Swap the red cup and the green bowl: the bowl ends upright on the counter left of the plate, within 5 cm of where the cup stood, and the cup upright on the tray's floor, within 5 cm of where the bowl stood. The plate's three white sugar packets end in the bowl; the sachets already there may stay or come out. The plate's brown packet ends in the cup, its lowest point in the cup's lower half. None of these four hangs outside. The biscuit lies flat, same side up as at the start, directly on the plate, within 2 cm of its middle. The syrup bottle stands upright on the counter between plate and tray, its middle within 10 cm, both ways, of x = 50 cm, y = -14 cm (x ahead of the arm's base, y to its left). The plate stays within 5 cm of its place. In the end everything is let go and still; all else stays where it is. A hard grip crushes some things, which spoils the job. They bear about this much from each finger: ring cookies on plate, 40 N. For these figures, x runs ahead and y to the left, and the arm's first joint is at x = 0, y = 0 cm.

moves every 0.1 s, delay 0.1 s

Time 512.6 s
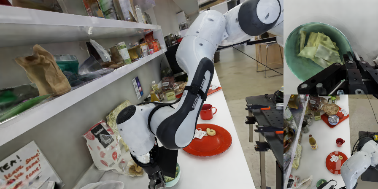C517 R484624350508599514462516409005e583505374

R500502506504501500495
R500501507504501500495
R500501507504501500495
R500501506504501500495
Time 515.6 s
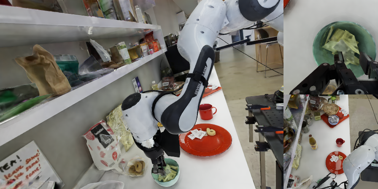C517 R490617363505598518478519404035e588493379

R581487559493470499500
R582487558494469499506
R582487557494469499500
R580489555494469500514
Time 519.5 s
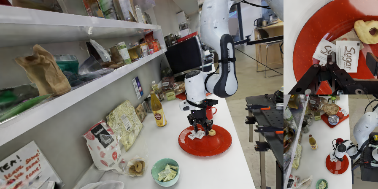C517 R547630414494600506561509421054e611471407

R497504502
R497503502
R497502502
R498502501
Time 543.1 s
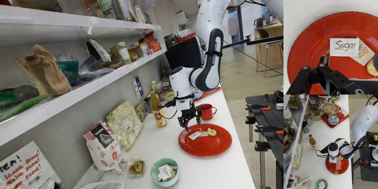C517 R540621417504600502593495535075e616471415

R498501500
R498500500
R498500501
R498510501500501500500
R498521500500502500500
R499529501
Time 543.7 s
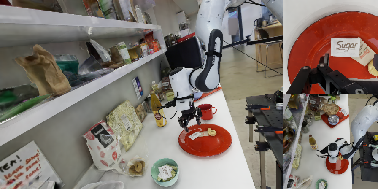C517 R540622417504600501593496536075e615473417

R499534501500504500500
R499530501501504500500
R498525501502503499500
R498517501502502499500
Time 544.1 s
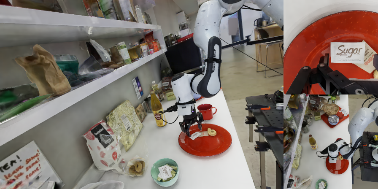C517 R541631417504600499594496534075e611477420

R497511501502502500500
R497506502503502500500
R498503502503502500500
R499502502503502500500
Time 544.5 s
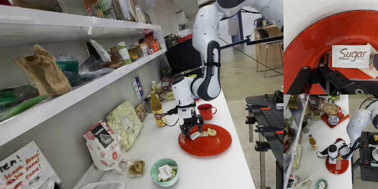C517 R540634417504600499594496534075e609479420

R499501502503502500500
R500501502503502500500
R500501502503502500500
hold
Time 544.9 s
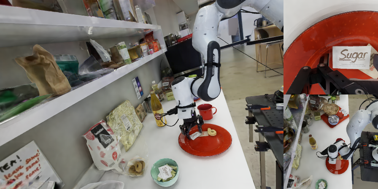C517 R540634417504600500594496533075e609480420

hold
hold
R502499501
R502499501
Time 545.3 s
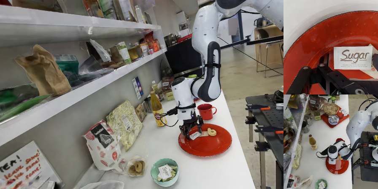C517 R539634417504600501594496533075e608480419

R502499501
R503499501
R503499501500500499487
R503499501500500499487
R504499501500500499460
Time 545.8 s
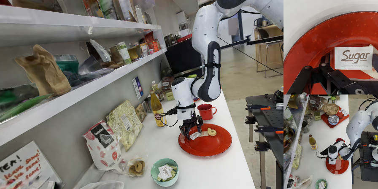C517 R539634417503600502594496533067e608479419

R505501500499500499460
R505502499499500499460
R505502499499500499460
R505502499
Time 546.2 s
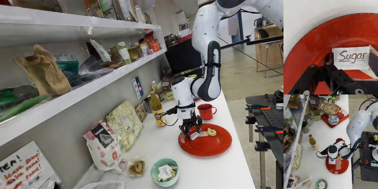C517 R539633417503600502594496533061e608479419

R505502499
R505502499
R505502499
R505502499
R505502499
R505502499
R505502499
R505502499
R505502499
R505502499
R505494499
R505486499
R504476499499502499490
R501467498499503499490
R494463495500509500490
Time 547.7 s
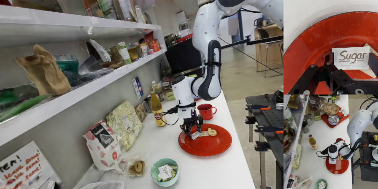C517 R541632417505600501595495530061e610478418

R490462491500514501490
R478466478501518501490
R469469466501521501490
R455472452501526501490
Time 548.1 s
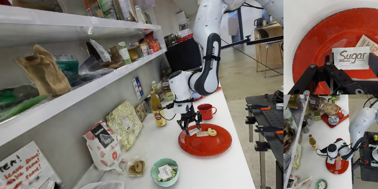C517 R538624415504600500598496517061e612474415

R443473442501531502490
R435474437501535502490
R431476435501537502490
R429482436500538501490
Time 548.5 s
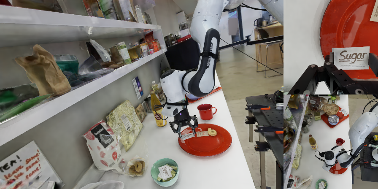C517 R523616396503600501598497481061e607474406

R428488438500539501490
R428494439499538501490
R428499440499536501490
R435502446499533501490
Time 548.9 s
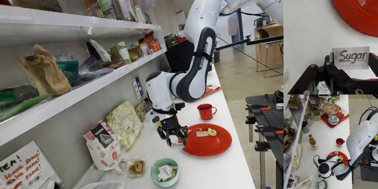C517 R505612378501600501584499446061e599479397

R441504452499532501490
R452508464499526500490
R461511474499522500490
R472517485499516500490
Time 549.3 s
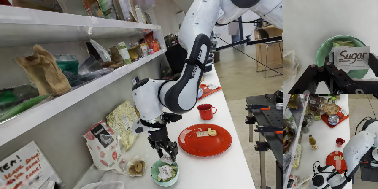C517 R493613366500600501566500425060e592487390

R480523492499513500490
R486525495499508500490
R487524495499505500490
R487516494499503501490
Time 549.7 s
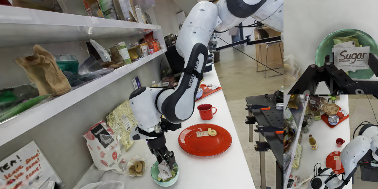C517 R491620365502600501559499419060e588492389

R486508493499502502490
R486502493499502503490
R486499494499501503490
R487499494
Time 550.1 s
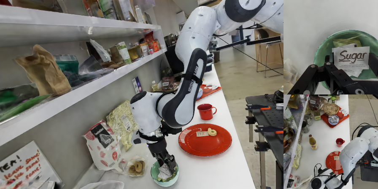C517 R491623365502600501559499419060e587494388

R488499495
R490500495
R493501496
R496501498
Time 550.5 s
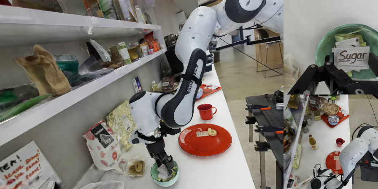C517 R488622364500600500558500419060e586495388

R498501499
hold
hold
hold
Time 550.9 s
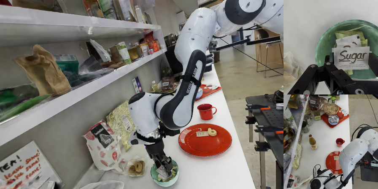C517 R487623363500600500558500419060e586496388

hold
R501499500500500500514
R501499500500500500510
R501499500500500500510
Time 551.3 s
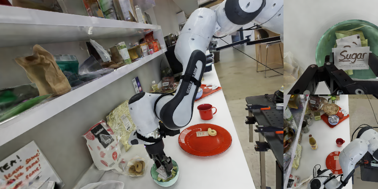C517 R487623363500600500558500418067e586496388

hold
R501489500
R501479500
R503472502500502498500
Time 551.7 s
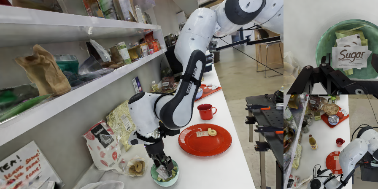C517 R487622363500600500558500418071e586496387

R506467503501504496500
R516472510502507493500
R524479516502509491500
R537488529503513488500
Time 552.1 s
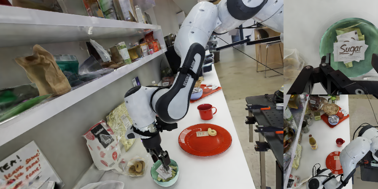C517 R488615365503600500553499415071e588492388

R548493541503517485500
R561495553503520483487
R570494560503521482487
R575494563503523481491
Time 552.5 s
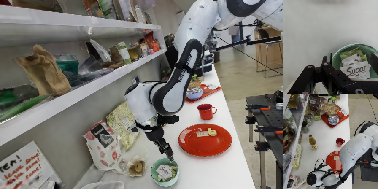C517 R500615378517599501536494407058e590489391

R578494562504524481500
R579495560504525480500
R579496558504525480500
R577498555503525481500
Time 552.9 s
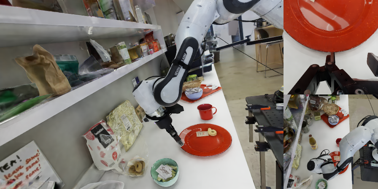C517 R520616397535594497510493401057e594485397

R574500553503524481500
R566503546503522483500
R559505539502520484500
R546505526502516487500
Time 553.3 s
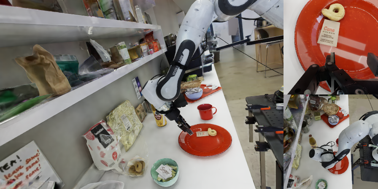C517 R538619414549587490485497401057e596484403

R535506517501512489500
R522504507500508492500
R514502500500504495500
R509499497499502496500
